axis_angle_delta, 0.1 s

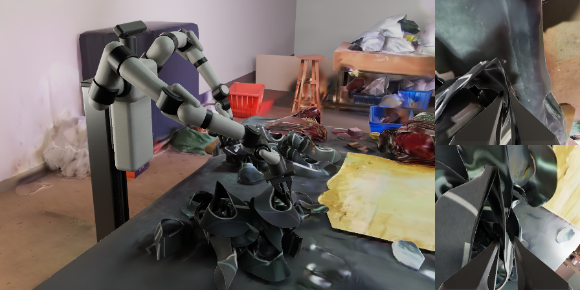R 614 -63 147, 32 14 -94, 87 36 35, 20. L 215 428 103, -6 0 -100, -95 31 6, 8. Camera 924 -1587 887, -33 88 -34, 94 35 0

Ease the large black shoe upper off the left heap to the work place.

right position: -0.5 0.0 1.3; rotation: -0.10 -0.45 0.89 0.4; gripper: 2.1
left position: 0.2 -0.1 0.0; rotation: 0.53 0.29 0.80 0.9; gripper: 0.0
